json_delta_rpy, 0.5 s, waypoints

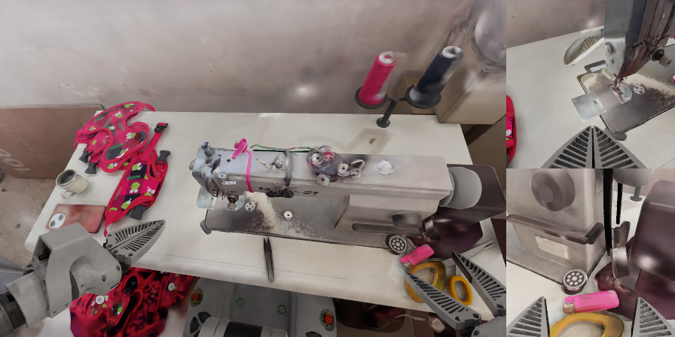R 432 -393 41, 71 34 -62, 43 -90 0, 96. L 443 179 111, 67 -33 -67, -45 -89 0, 0. Camera 355 -113 594, 44 18 -88, 13 -98 -14

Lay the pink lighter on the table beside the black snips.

{"right": {"position": {"x": 19.1, "y": 7.5, "z": -23.1}, "rotation": {"roll": 0.0, "pitch": 0.1, "yaw": 0.6}, "grip": 0.81}, "left": {"position": {"x": -0.1, "y": -0.3, "z": 0.2}}}
